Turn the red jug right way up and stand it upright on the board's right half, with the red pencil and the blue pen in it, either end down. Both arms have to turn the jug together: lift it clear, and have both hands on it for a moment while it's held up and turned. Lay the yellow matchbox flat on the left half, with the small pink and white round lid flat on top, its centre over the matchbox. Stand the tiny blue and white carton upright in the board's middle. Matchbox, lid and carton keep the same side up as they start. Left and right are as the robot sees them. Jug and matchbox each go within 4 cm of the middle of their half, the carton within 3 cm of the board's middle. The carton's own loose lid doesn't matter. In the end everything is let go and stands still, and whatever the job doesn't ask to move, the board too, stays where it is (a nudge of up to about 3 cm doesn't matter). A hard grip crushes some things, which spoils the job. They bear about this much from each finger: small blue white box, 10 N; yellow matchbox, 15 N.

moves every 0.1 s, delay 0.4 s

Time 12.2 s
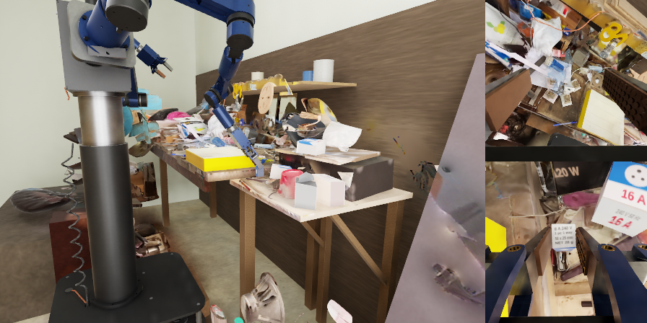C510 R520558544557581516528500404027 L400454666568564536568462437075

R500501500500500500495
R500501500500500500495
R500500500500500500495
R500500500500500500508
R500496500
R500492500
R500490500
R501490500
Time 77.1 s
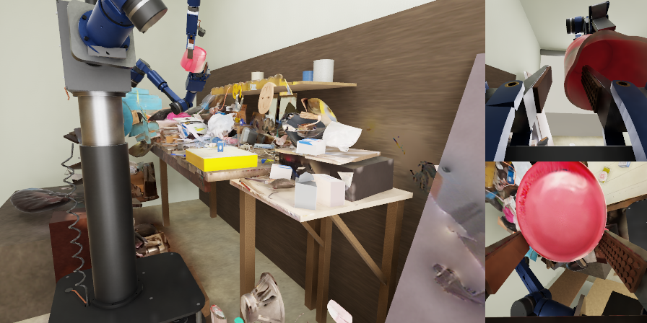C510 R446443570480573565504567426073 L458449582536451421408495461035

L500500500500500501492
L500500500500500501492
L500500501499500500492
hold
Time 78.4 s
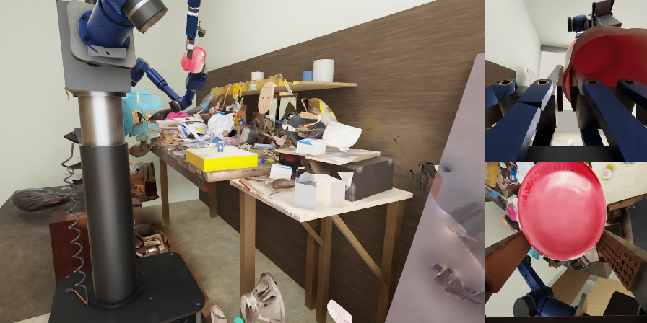C510 R446443570478570568502570429072 L458449581538456418408492461006

R502502499510501507500 L499498502511500505494
R502502498510500507500 L498497501510500505494
R502503498509500507500 L499497501511500504494
R502503499509501508500 L499498501511500504494
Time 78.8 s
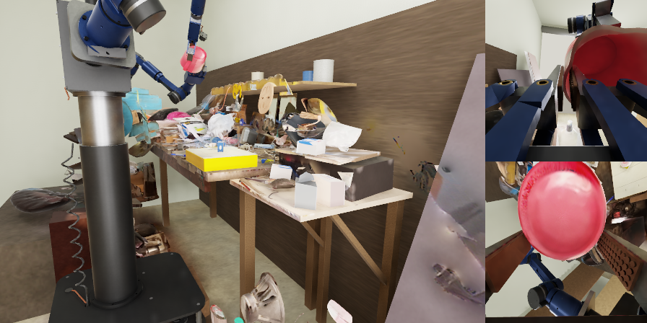C510 R446443570472556578494580440071 L458449582541473413409489460006

R501503499505501505514 L499498501506500502494
R502502498500501502505
R499498496
R497496494
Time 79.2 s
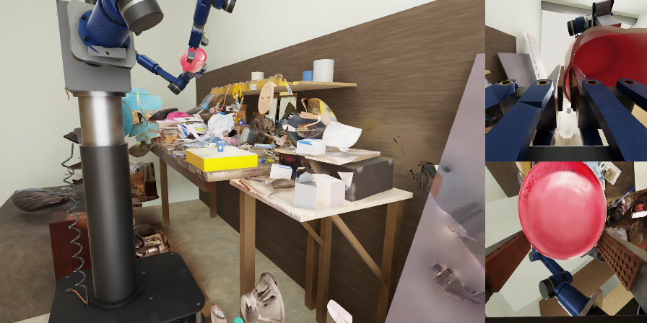C510 R447443570467541585487588453071 L458449583543491410410487458006

R499495493
R502496493
R502497493
R502497494
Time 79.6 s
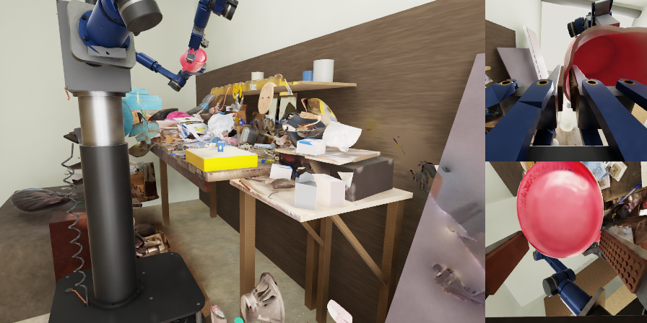C510 R446443568467538586485588456074 L457449583543494410410487458006

R502496496
R501496497
R501497497
R501497497
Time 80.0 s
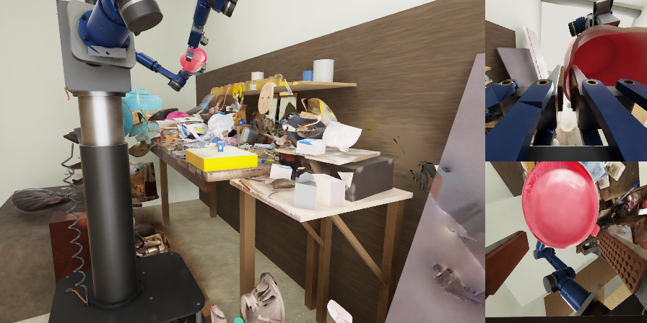C510 R447442566467538586485588455074 L457449583543494410410487458006

R501497497
R500497498
R500498498
R500498499500500501493
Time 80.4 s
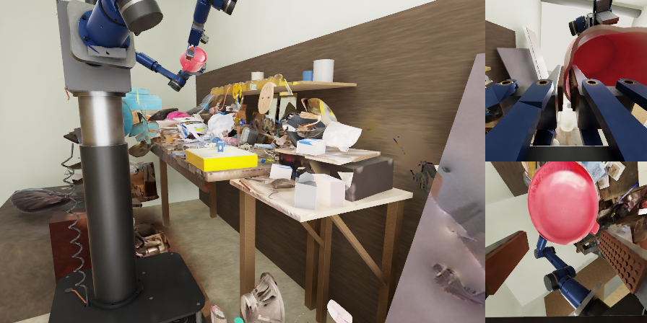C510 R447441564467538586485588456074 L457449583543494410410487458006

R501497500500500501493
R501497500500500501487
R500498500500500501487
R500498499500501500487
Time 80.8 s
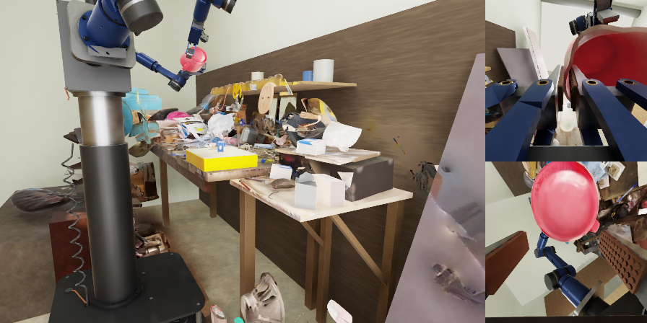C510 R447440563467538586485588456074 L457449583543494410410487458006

R500497499500501500487
R500497500500500501487
R500498500499500501487
R500497500499500501487
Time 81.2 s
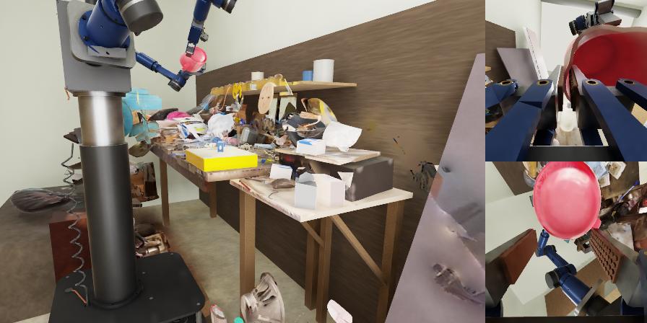C510 R447439563466537586484588456057 L457449583543494410410487458006

R500497500500500500487
R500498500500500500489
R500498500500501501495
hold
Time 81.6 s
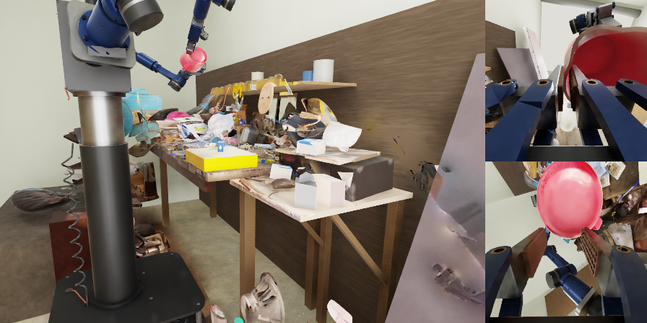C510 R447438563466538586484588455037 L457449583543494410410487458006

hold
hold
hold
R500505499499499499500
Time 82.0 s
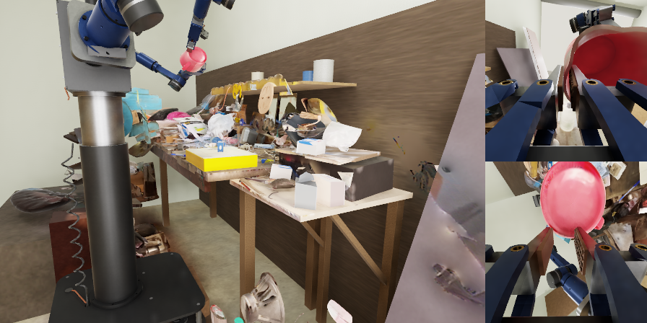C510 R447437563467538586484588456024 L457449583543494410410487458006

R497518497497496494500
R494537494494491487500
R493554489491486482500
R493568483488482479500
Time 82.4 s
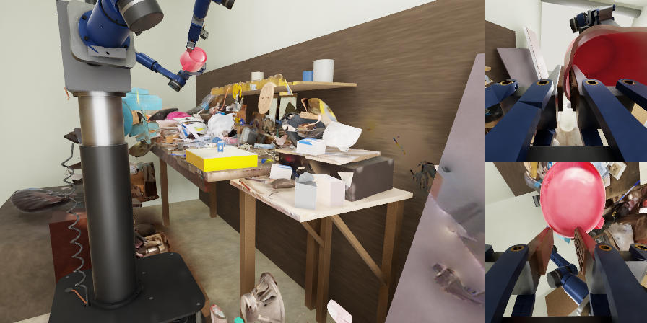C510 R447437563467538586485588455024 L457449583543494410410487458006

R495579476487479475500 L500499499499500502491
R500500500500500500500 L498492494497501503495
R500500500500500500500 L499497498499501500495
R506536487495489483500 L499500500500500500495
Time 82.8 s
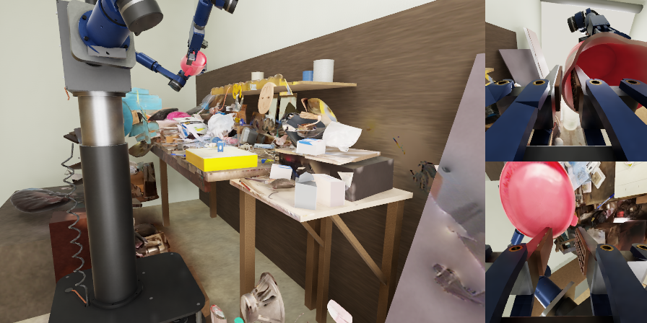C510 R447448560465549580504586449026 L458450583544495410410491457008

R498521495496495495500
hold
hold
hold
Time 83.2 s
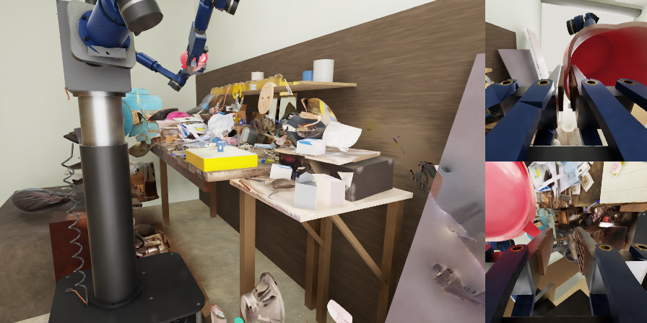C510 R446461556465560572524580445025 L457448583543494410410488458005

hold
R502505498500499497500
R509519495498494491500
R519535489495488483500
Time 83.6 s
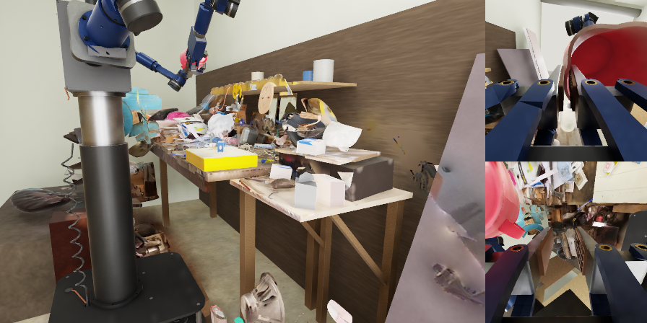C510 R446463556464562570527578444025 L457448582543494410410488458005

R528548484492483478500
R534554479489480475500
R538556474488479475500
R539551472488478478500
R537543472487480482500
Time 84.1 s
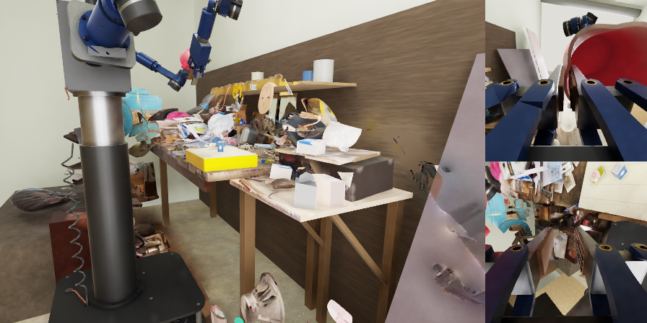C510 R452474552468572562549568446025 L457448582543494410410488458005

R530532477489485487500
R517518486494491492500
R506507495498497497500
hold
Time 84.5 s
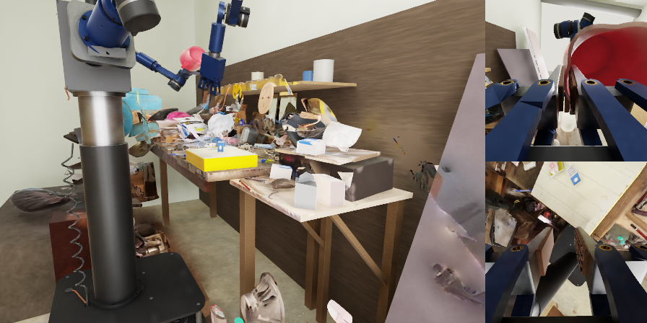C510 R468496541481590539584536458025 L457448582543494410410488458005

hold
hold
hold
R503503500499499499500
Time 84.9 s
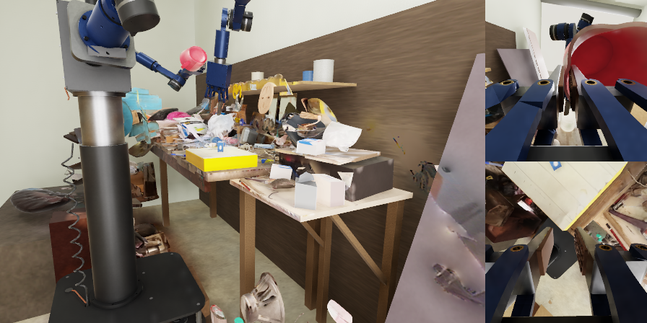C510 R475503536486594530591524466025 L457448582543494410410488458005

R512514500497495497500
R523528499494491494500
R530542496490488492500
R534552493487484491500
R534558488485482491500
R531561482483481492500
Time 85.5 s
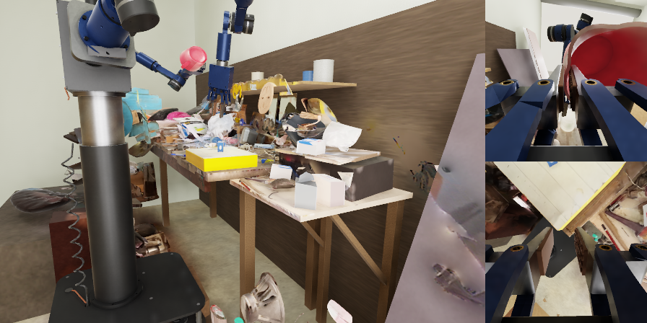C510 R479507535489596526594519470025 L457448582543494410410488458005

R527561476482481494500
R521557473481482496500
R514550472482484498500
R508541474485486499500
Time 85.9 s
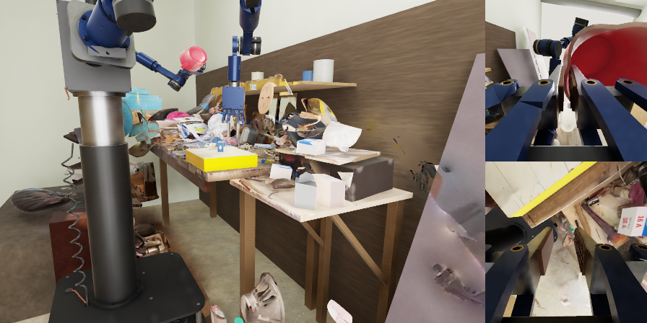C510 R494529531499600504600502493025 L457448582543494410410488458005

R504530478488490500500
R501517487492494501500
R500507496497498500500
R499502500
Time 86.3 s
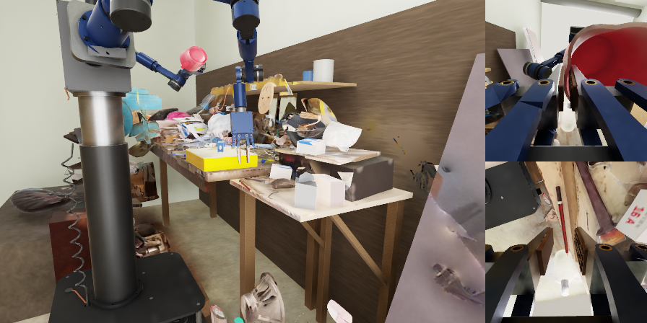C510 R504551519507597479598497520025 L457448582543494410410488458005

R499500500
hold
hold
hold
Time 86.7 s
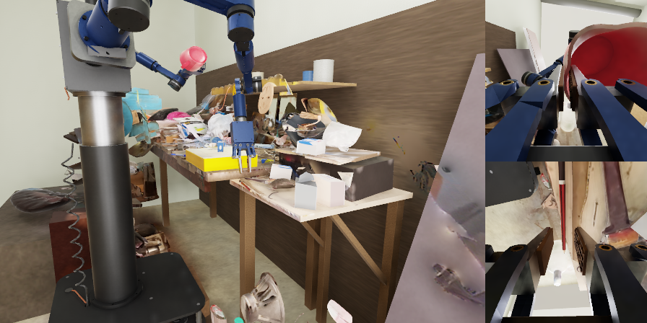C510 R505558515509595470596500527025 L457448582543494410410488458005

L500501498501501499495
L498504494504503496495
L495509488507505491495
L493513482510507487495
L490519477514509483495
L488524474516512479495
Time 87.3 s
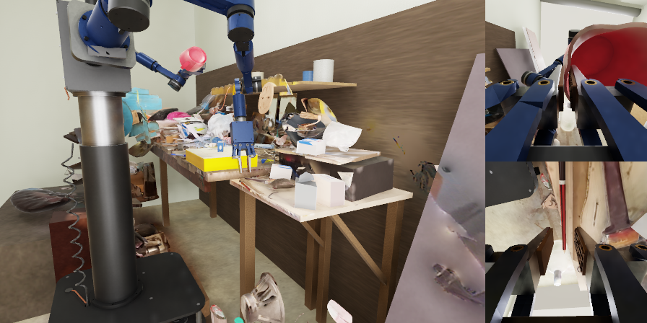C510 R504558515509595470596500527025 L457449581542495409410489459005

L487528473518514476495
L486533472519516473496
L486538473520519470496
L487543475521521468496
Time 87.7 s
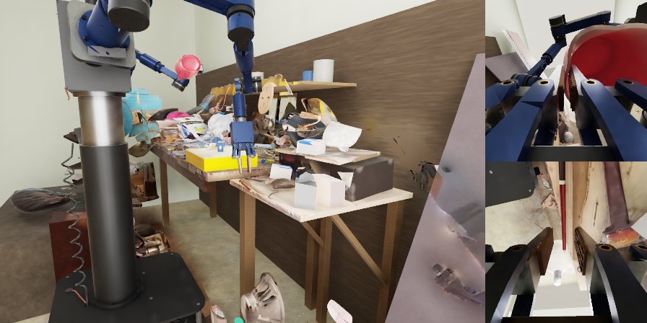C510 R504558515509595470596500527025 L453456573531503405406517470005

L490546479521523466496
L492548483520526465496
L496550487520528464496
L501551491520529464496
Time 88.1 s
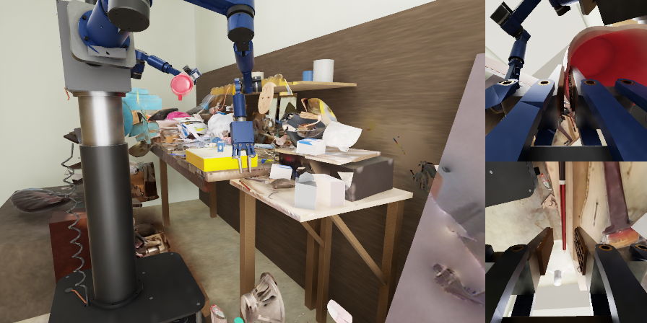C510 R504558515509595470596500527025 L447471562511524404420560505004

L506549496519530465496
L512546500519532466496
L517543503519532468496
L522538505518532470496
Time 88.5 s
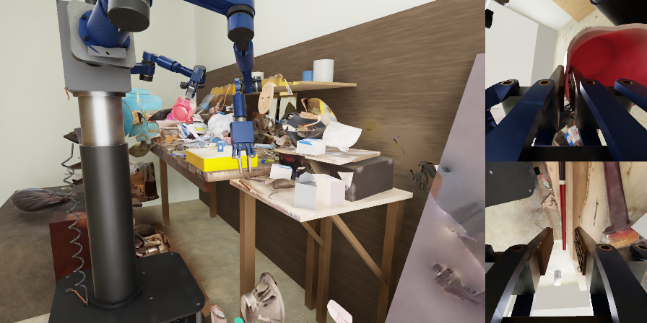C510 R504558515509595470596500527025 L444493556495551414472582551004

L526533506517531472496
L528528507516530474496
L529522507516529477496
L529516507515526480496
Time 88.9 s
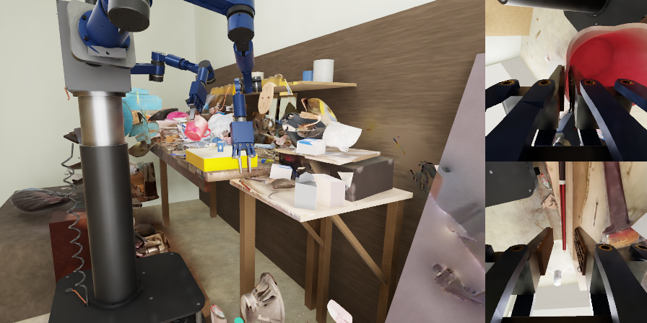C510 R504558515509595470596500527025 L450512558492577437540561569004

L528512505514522483496
L525508504512519487496
L520505503509516490496
L515503502507511492496
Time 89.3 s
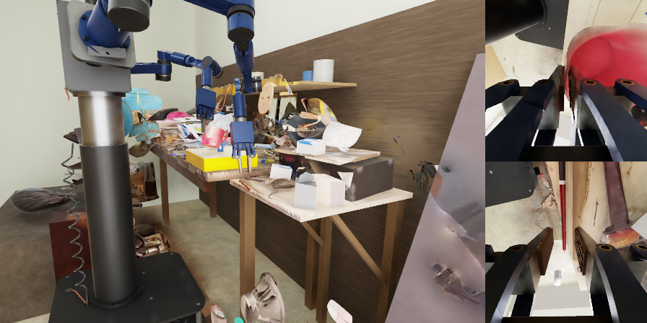C510 R504558515509595470596500527025 L462524562501591459584521550004

L509501500504506495496
L503500499501502499496
hold
hold
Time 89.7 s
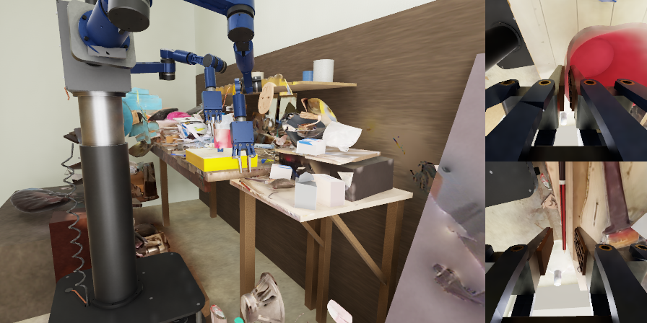C510 R504558515509595470596500527025 L472527564510596473596498528004

hold
hold
L499506500
L500511500
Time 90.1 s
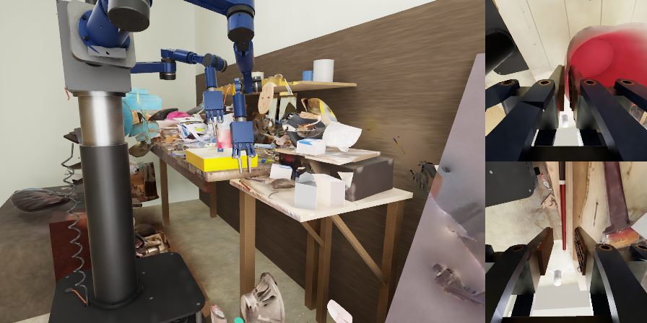C510 R504558515509595470596500527025 L474527564511596475597495524004

L500513500
L499514500
L499512500
L500509500
L500505500
hold
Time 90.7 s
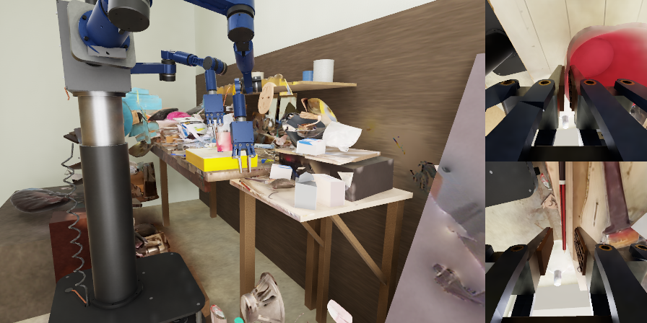C510 R504558515509595470596500527025 L474531564511596475597495524004

L500500500500500500526
L500501500500500500526
L500501500500500500522
L500500500500500500506
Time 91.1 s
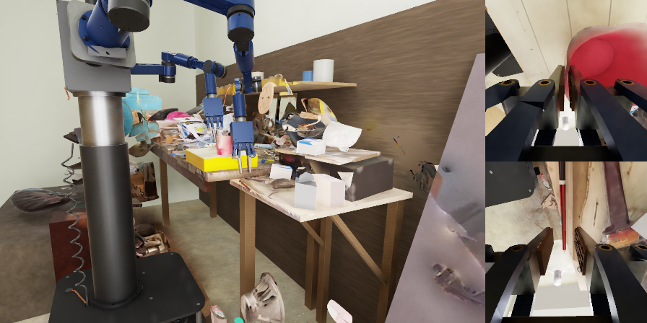C510 R504558515509595470596500527025 L474534564511596475597495524004

L500494500
L500489500
L500486500
L500486500
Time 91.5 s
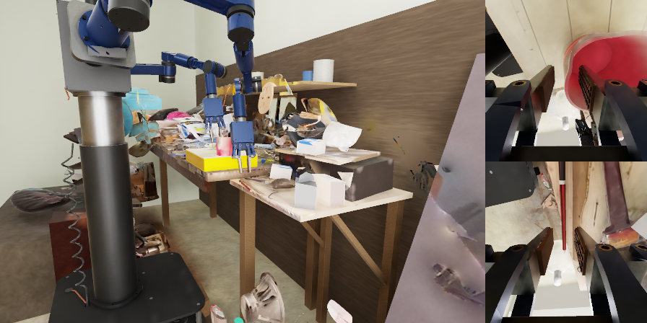C510 R504558515509595470596500527025 L474535564511596475597495524028

L501486500
L501486501
L500486501
L500486500
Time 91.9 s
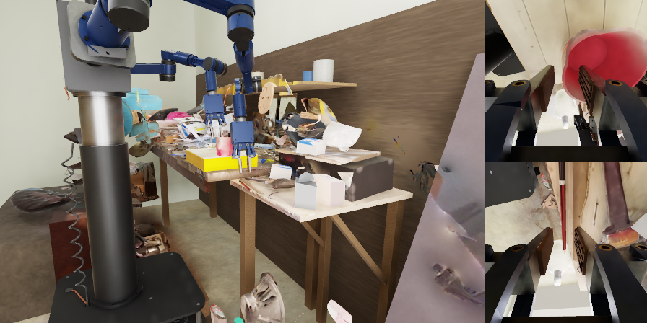C510 R504558515509595470596500527025 L474530564511596475597495524028

L501486500
L501486500
L501486500
L500486500
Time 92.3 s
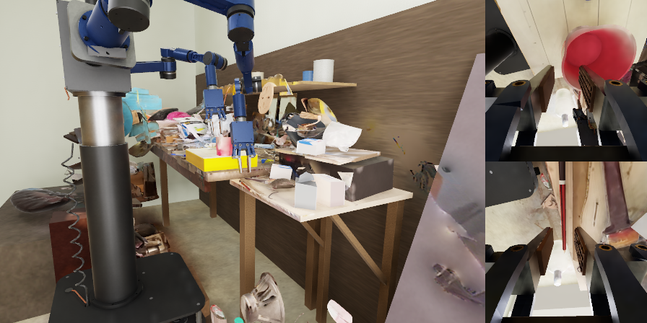C510 R504558515509595470596500527025 L474525564511596475597495524028

L500492500
L501498500
hold
hold
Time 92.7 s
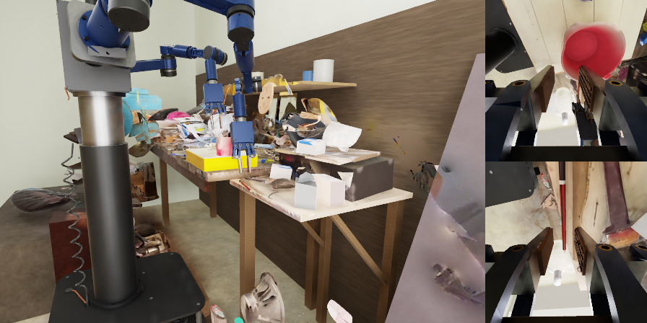C510 R504558515509595470596500527025 L474519564511596475597495524028

L496503505501499501500
L486511517504495505500
L474519532507490510500
L462524545511485513500
L453526556514482515500
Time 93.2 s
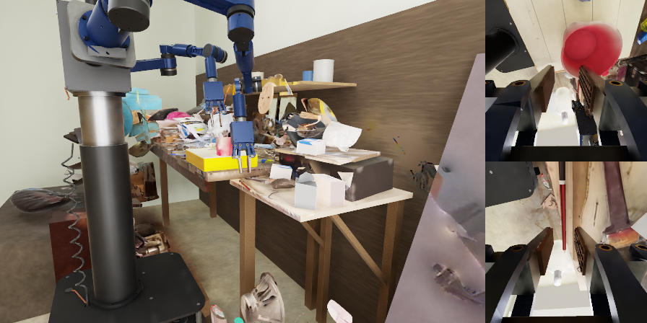C510 R504558515509595470596500527025 L474517564511596475597495525028

L448524562516481515500
L446520564518479514500
L446514562519479513500
L449508557518481511500
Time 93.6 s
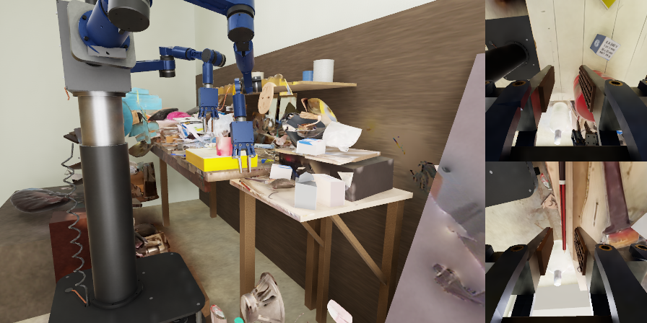C510 R504558515509595470596500527025 L461526579499599489591506542029

L457504548516485509500
L468501536513489506500
L481500521508493503500
L493500508503497501500
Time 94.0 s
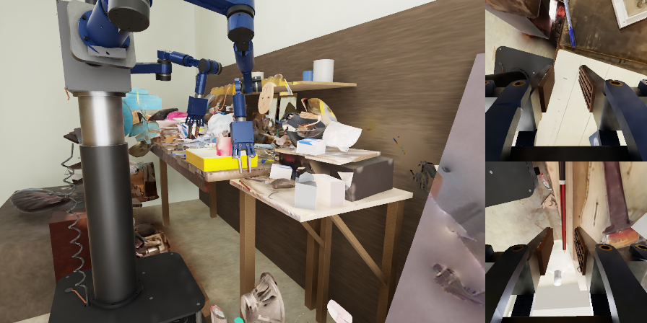C510 R504558515509595470596500527025 L438533606478597513572507569029

hold
hold
hold
hold
